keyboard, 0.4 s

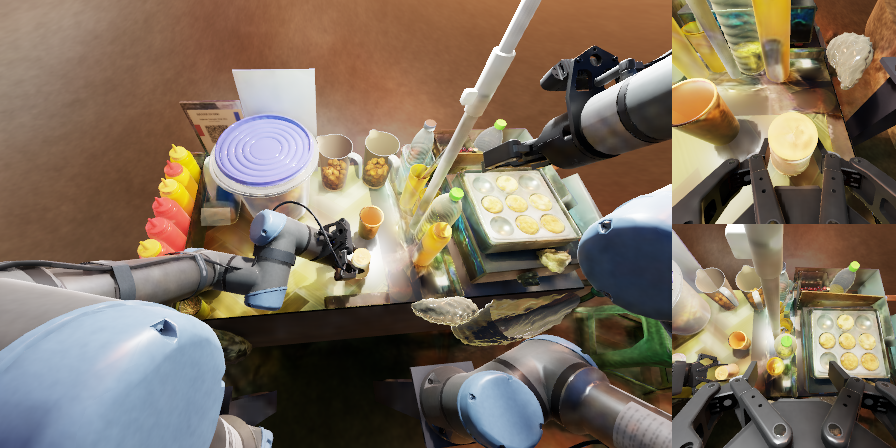R 325 352 336, -2 89 45, 100 -2 9, 88. L 86 686 285, 70 71 6, 8 0 -100, 54. Camera 752, 3 86 51, 100 -3 0

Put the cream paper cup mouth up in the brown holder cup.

L> r23 x1
